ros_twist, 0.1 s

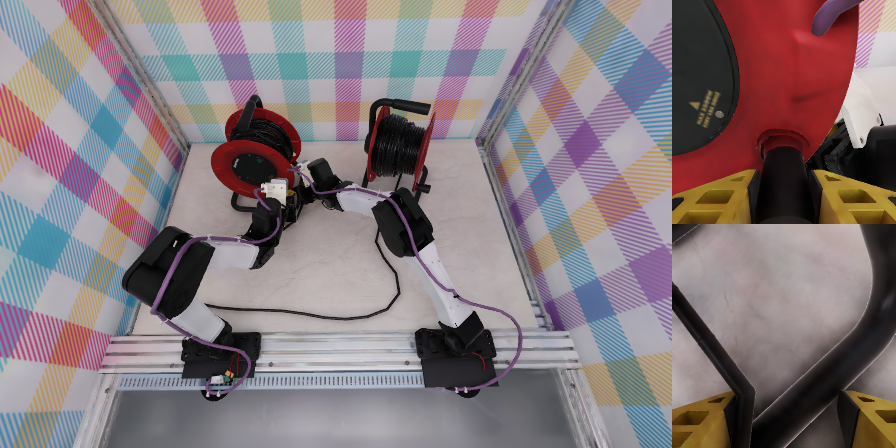R 502 125 21, 50 62 -61, 67 -72 -18, 51. L 408 155 132, 96 -9 -27, -10 -99 -1, 27. Camera -124 -1 858, 50 0 -86, -1 -100 -1

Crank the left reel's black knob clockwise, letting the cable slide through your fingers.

right_twist: {linear: {x: 0.000, y: 0.000, z: 0.000}, angular: {x: 0.00, y: 0.00, z: 0.00}}
right_gripper: {position: 0.050}
left_twist: {linear: {x: 0.002, y: 0.092, z: -0.060}, angular: {x: -0.01, y: 0.00, z: 0.07}}
left_gripper: {position: 0.013}
